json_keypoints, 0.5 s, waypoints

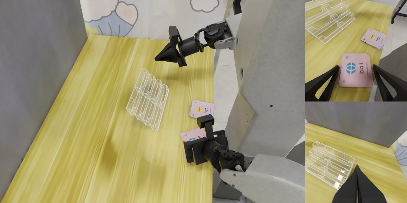R 359 -185 130, 90 19 -39, 27 -95 15, 0. L 199 68 18, 33 -72 -62, -90 -43 2, 88. Camera 290 517 740, 8 -63 -77, -99 -12 0
{"right": {"points": [250.9, -208.0, 176.8, 356.3, -175.5, 128.6, 361.7, -194.5, 131.7]}, "left": {"points": [159.9, 153.7, 92.3, 150.4, 44.7, 19.2, 248.1, 91.0, 17.5]}}

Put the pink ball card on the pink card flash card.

{"right": {"points": [250.8, -207.9, 176.7, 356.2, -175.3, 128.5, 361.6, -194.3, 131.6]}, "left": {"points": [154.3, 173.6, 155.4, 144.1, 64.5, 81.6, 243.5, 111.6, 80.3]}}
